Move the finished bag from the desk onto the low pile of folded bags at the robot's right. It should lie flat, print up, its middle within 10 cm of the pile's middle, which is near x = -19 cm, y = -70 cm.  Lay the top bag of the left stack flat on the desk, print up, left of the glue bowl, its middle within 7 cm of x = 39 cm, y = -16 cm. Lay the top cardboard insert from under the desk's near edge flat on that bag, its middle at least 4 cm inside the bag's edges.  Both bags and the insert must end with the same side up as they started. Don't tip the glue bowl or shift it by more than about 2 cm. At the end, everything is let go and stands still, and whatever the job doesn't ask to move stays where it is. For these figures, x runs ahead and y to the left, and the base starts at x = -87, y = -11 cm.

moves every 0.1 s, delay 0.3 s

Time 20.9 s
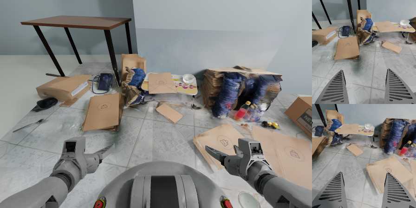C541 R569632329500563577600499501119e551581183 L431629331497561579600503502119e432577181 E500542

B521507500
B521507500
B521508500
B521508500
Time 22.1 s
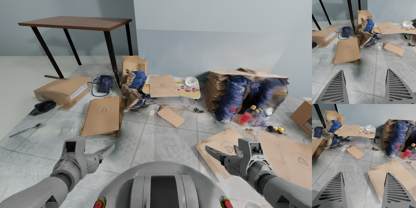C541 R572634327500563577600499500119e553582182 L434631330497561579600503501119e434579181 E500542

B521508500
B521508500
B521507500
B521507500
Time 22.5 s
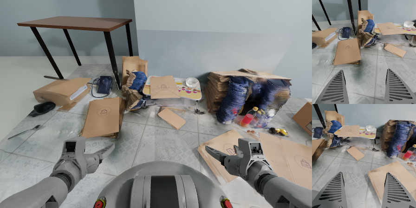C541 R571636324499563577600499502119e554584178 L433633325496561579600503502119e434581176 E500542

B521507500
B521507500
B521508500
B521508500
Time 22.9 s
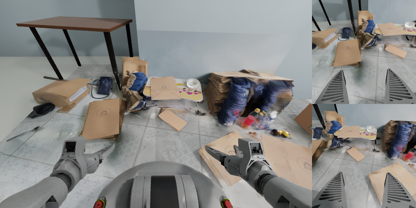C541 R574632327499563577600499502119e557580181 L436629328496561579600503502119e438577178 E500542

B520508501
B520508501
B520507500
B521507500
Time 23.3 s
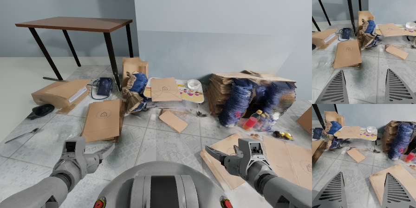C541 R574633328499563577600499502119e558581183 L436630329496561579600503503119e439578180 E500542

B521507500
B521507500
B521508500
B521508500
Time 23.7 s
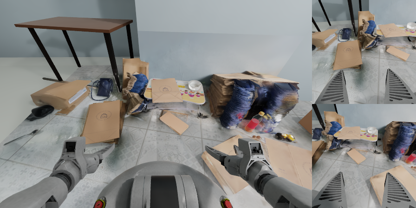C542 R576633326499563577600499502119e560581180 L438630327496561579600503503119e440578177 E500542

B521508500
B521508500
B521507500
B521507501
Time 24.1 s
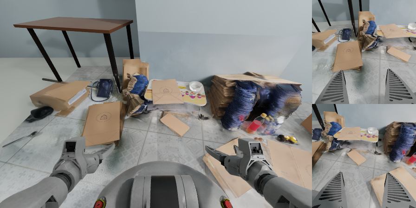C542 R573634328499563577600499502119e557582182 L435631329496561579600503503119e437579179 E500542

B521507501
B521507500
B521508500
B521508500
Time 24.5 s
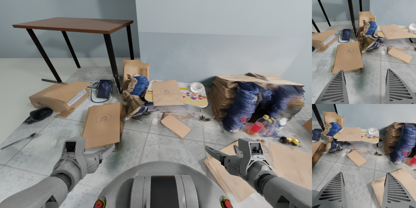C542 R571632326500563577600499501119e554581180 L433629328497561579600503502119e434578178 E500542

B521508500
B520508500
B520507500
B520507500
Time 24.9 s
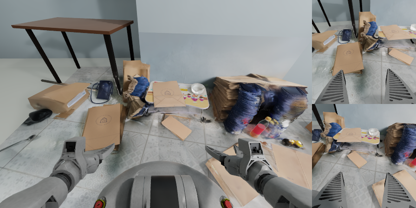C541 R571634325499563577600499502119e554582179 L433630326496561579600503502119e435579176 E500542

B521507500
B521507501
B521508500
B521508500
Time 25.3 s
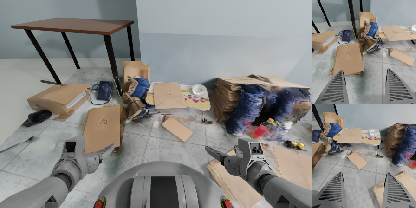C541 R574632332497563577600499505119e562580185 L436629328494561579600503506119e443577179 E500542

B521508500
B521507500
B521507500
B521507500
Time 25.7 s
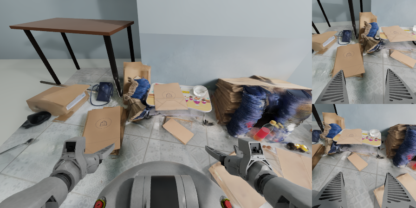C543 R575638325500563577600499501119e557586179 L436635326496561579600503502119e438583177 E500542

B521507500
B521508500
B521508500
B521508500
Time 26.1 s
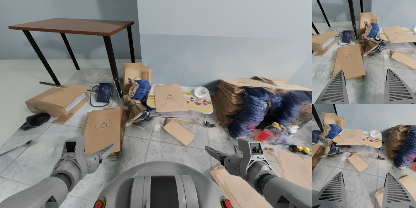C542 R574634326500563577600499501119e557582180 L436631327496561579600503502119e437579178 E500542

B521508500
B520507501
B520507501
B520507500
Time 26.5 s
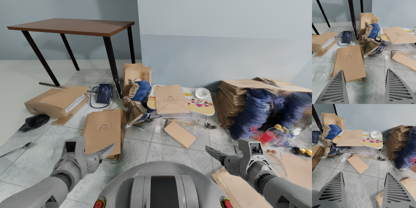C541 R573634328500563577600499501119e556583183 L435631330497561579600503502119e436580181 E500542

B521507500
B521508500
B521508500
B521508500
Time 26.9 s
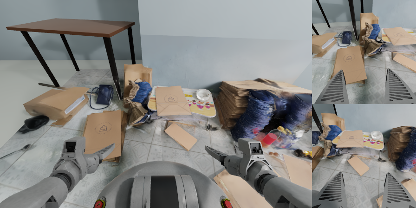C541 R576631329499563577600499502119e560580183 L438628329496561579600503503119e441577180 E500542

B521508500
B521507500
B521507500
B521507500
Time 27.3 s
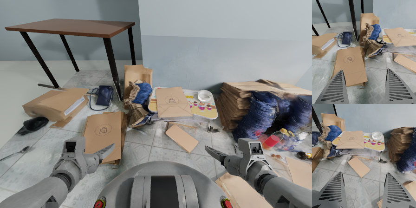C541 R573634323500563577600499501119e556582177 L435631324496561579600503502119e436579175 E500542

B521507500
B521508500
B521508501
B521508501
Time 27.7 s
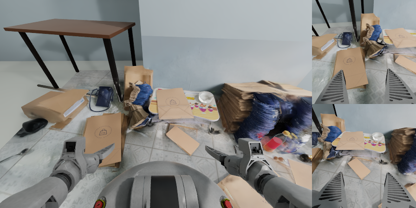C541 R574635325499563577600499502119e558583180 L436632326496561579600503503119e438580177 E500542

B521508500
B521507500
B520507500
B520507500
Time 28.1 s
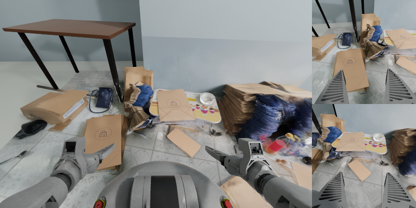C542 R574634328499563577600499503119e558582182 L435630328495561579600503504119e439579178 E500542

B520507500
B521508500
B516506500
B512505500
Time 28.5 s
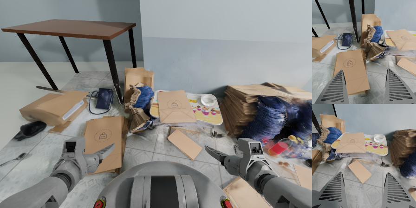C541 R571633327500563577600499501119e553582181 L433630329497561579600503501119e433579180 E500542

B507504500
hold
hold
hold
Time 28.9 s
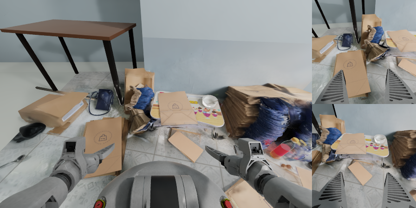C541 R571634326500563577600499501119e553582180 L433630328497561579600503502119e434579178 E500542

hold
R501501502e500501501
R503505507501500498500e502504504
R505511514502499496500e504508508
R506515522502499494500e506512513
R506518529503498492500e507517518
R506519536505497489500e509518521
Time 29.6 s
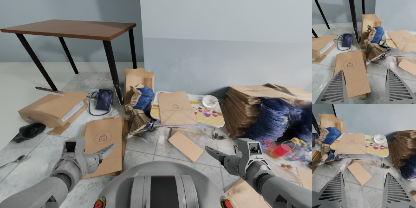C541 R572635327501563578600497501119e554583181 L433630327497561579600503502119e434579178 E500542

R504521542505495487500e510520525
R500521547506493485500e512522530
R495518552507491483500e513522533
R489516555508489481500e514521536
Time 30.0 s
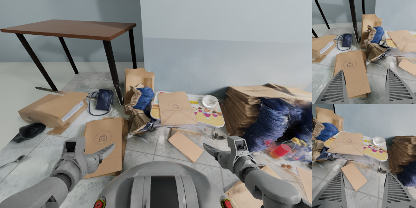C541 R574644338506559580599484504119e557589187 L433630327497561579600503502119e434579178 E500542

R484513557508487479500e515520539
R479510556509485477500e516518541
R474508555510483475500e517516542
R469509551510481475500e517513543
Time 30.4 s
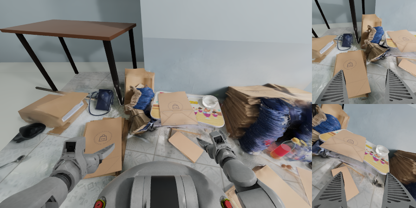C541 R571653357509550586590459515119e562597200 L433630327497561579600503502119e434579178 E500542

R467511547509480474500e517511544
R468513541508479474500e517508543
R471516535507478475500e516505542
R475519527506479476500e516503539
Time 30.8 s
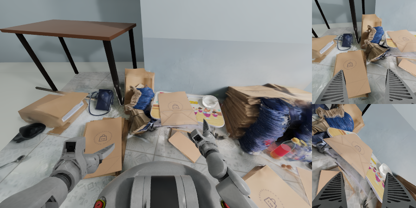C541 R559659377501537593565429528119e568603215 L433630327497561579600503502119e434579178 E500542

R480523520505480478500e515500536
R488525515503482479500e514499533
R494525511502484481500e513498530
R499523507501486484500e511497525
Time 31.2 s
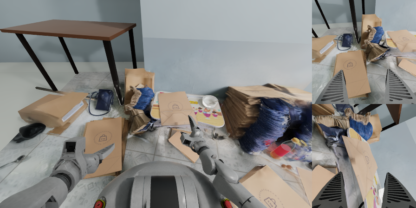C541 R546668388484532593527410535119e574604230 L433630327497561579600503502119e434579178 E500542

R504519505500489487500e509497520
R504514503500492490500e506497515
R503507502500495495500e504498509
R501502502e502499505
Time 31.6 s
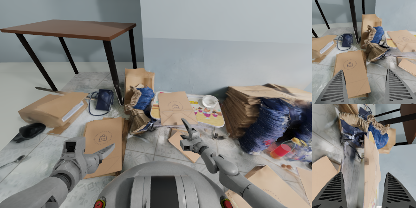C541 R543679390472536589496407536119e578604241 L433630327497561579600503502119e434579178 E500542

R500499502
R500498502
R499498501
R499498501
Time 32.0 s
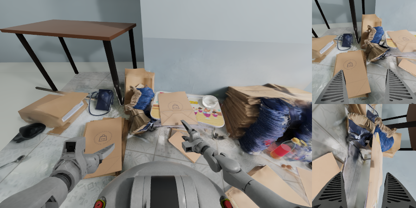C541 R545682390469538587488408537119e580603244 L433630327497561579600503502119e434579178 E500542

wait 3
R498500506501500500460
R496500512501500499460
R494500515500500500460
R495499515500501500483
R495500515500501500492
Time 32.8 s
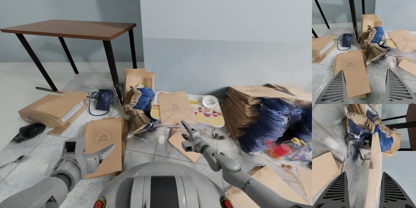C541 R544682392469538587487407535087e579603246 L433630327497561579600503502119e434579178 E500542

R496501511
R497500512
R496500513
R494499515
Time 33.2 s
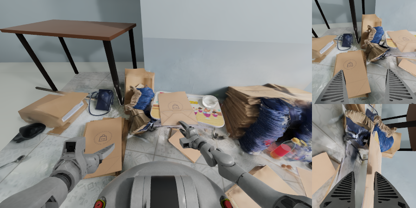C541 R542682397470538588487407535057e576603251 L433630327497561579600503502119e434579178 E500542

R493499515
R493499515
R495499512
R497499509
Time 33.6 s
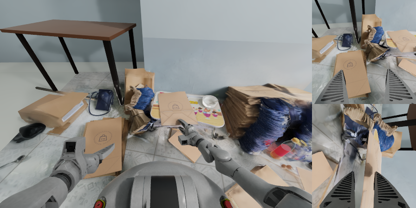C541 R541682402470538588487407535057e573603256 L433630327497561579600503502119e434579178 E500542

R498499506
R499496504
R499493501
R500486500501500502500
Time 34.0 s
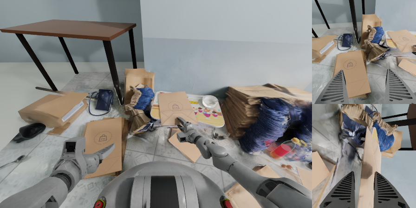C541 R540682407470538588487407535057e571602260 L433630327497561579600503502119e434579178 E500542

R504480500503501503500
R504475500505501504500
R504472500506501505500
R504472501506501505500
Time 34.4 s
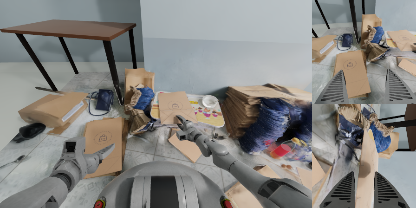C541 R538676408469535588488406533057e572602259 L433630327497561579600503502119e434579178 E500542

R503473501505501505500
R502480500504501504489
R503488499503501503489
R503500497501501502476
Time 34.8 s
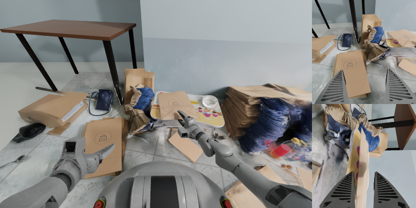C541 R539665408467526591494403525057e575602256 L433630327497561579600503502119e434579178 E500542

R503508495501501502483
R503508496500500502485
R500504498499500501494
R500499501500500500476
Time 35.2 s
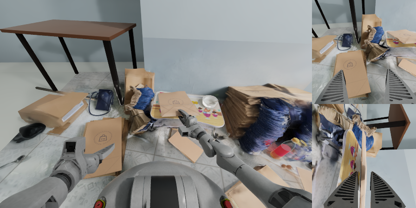C541 R539660408467520592497402521031e576603254 L433630327497561579600503502119e434579178 E500542

R502501500500501500480
R503502500500501500493
R503501500500501500493
R501501500499500500493
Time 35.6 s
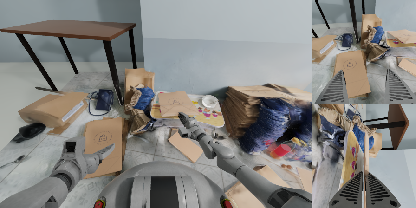C541 R539661407467520592498402521007e575603254 L433630327497561579600503502119e434579178 E500542

R504485492501500501493
R507468483504501502493
R512462471505501502493
R513465461504500501493
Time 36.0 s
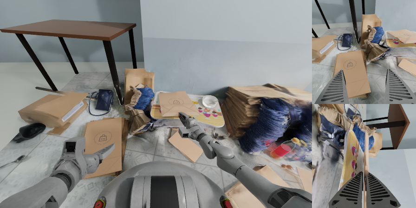C541 R539660407467520592498402520007e576603253 L433630327497561579600503502119e434579178 E500542

R515465457503500501493
R515466457503500501493
R514466457503500501493
R513466457503500501493
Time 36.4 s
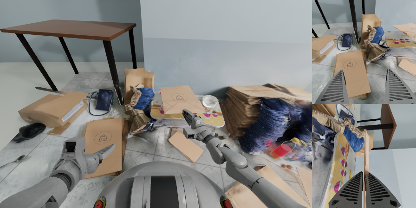C541 R544644396467512594501401513007e585602238 L433630327497561579600503502119e434579178 E500542

R507481473
R501498488
R501500498
R502499500
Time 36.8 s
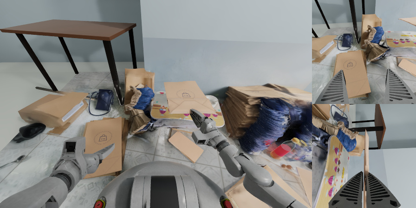C541 R549629381467507594503400508007e594597222 L433630327497561579600503502119e434579178 E500542

R502499501
R502499501
hold
hold
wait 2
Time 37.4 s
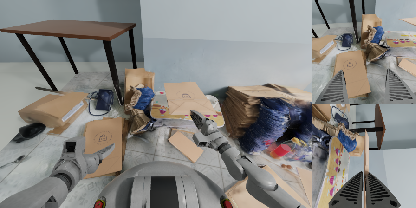C541 R549629380467507594503400508007e595595220 L433630327497561579600503502119e434579178 E500542

R501501497500501501493e498500497
R505504488500502502493e494500487
R511509475500504504493e489499475
R516515461499505504493e484495462
R522520448498507504493e480490452
R531523436497509504493e477484444
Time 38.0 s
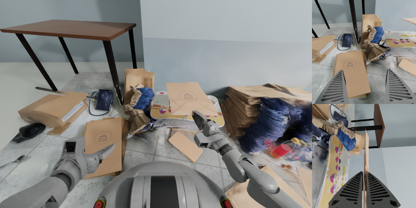C541 R552629377470506595505400508007e593595216 L433630327497561579600503502119e434579178 E500542

R539526426496510503493e474476440
R545525419495511501493e473469439
R548523413494511499493e473462440
R549518410493511496493e474456445
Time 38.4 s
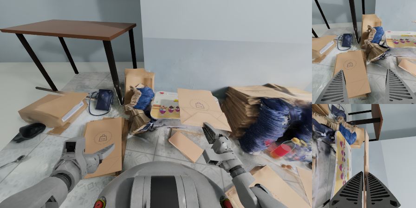C541 R565635357481505598510401507007e586590198 L433630327497561579600503502119e434579178 E500542

R547512412492510495493e475454452
R541507419493508494493e478455460
R533503430493506494493e482460470
R523501446494504496493e486468479
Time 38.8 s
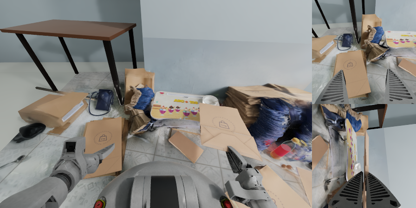C541 R587640325498512599508401512007e576576177 L433630327497561579600503502119e434579178 E500542

R511500466496502498493e491480488
R501501485e496492495
R497500496
R497500500
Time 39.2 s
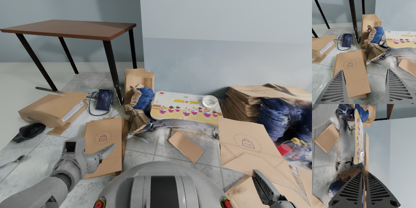C541 R601641301508519598502402519007e570562165 L433630327497561579600503502119e434579178 E500542

R497500500
R498500500
hold
hold
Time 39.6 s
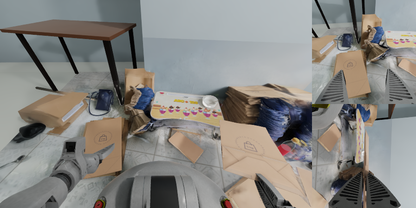C541 R601641298508520598502402520007e569560164 L433630327497561579600503502119e434579178 E500542

R503506498500501502493e502503502
R512521493500505506493e504509505
R525540486499511512493e507517510
R537556478498516515493e510522514
R548565470497519515493e512525518
